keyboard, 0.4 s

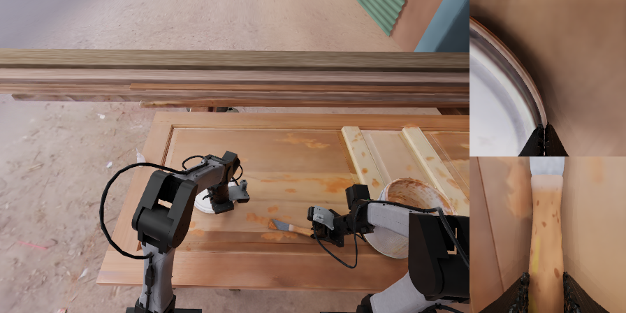R 267 794 345, -55 83 15, 28 1 96, 25. L -49 791 430, 0 100 0, 33 1 -94, 3. Camera 809, 0 76 65, 100 0 0

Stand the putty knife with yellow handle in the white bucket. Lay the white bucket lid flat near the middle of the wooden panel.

R> d14 r54 s22 k4 e5 l1 x25 L> d20 r35 w3 e10 x3
